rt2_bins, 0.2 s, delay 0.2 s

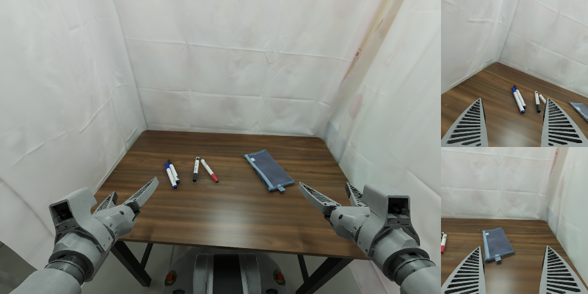R 210 -273 167, 93 -3 -36, -3 -100 1, 119. L 214 265 158, 93 2 -36, 14 -94 31, 119. Base. Camera -111 24 567, 78 -1 -62, -1 -100 0

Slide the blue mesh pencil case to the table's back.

0 128 128 128 128 128 128 2 128 128 128 128 128 128 2 135 130 128
